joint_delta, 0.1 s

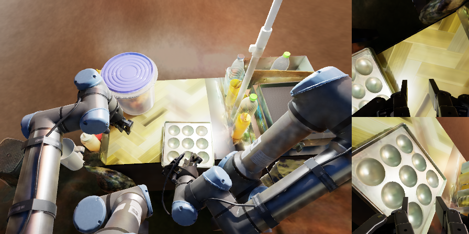R joints 27 -65 -144 -98 52 83, 207 -61 139, 76 -13 -64, 42 -64 64, 38. L joints -77 -65 -124 -86 83 -141, 314 205 220, -7 -14 -99, 44 89 -15, 30. Camera -85 -7 984, 51 0 -86, -5 -100 -2

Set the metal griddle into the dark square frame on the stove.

R290606495657541348493 L434511447537475362498
